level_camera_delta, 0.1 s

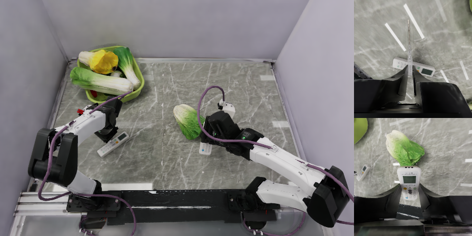R 147 824 422, -20 71 68, 96 28 0, 49. L -280 912 442, -42 88 21, 54 7 84, 14. Camera 969, 2 86 51, 100 -3 0

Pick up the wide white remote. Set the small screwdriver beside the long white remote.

R496487508507501504489 L470511527506498499487
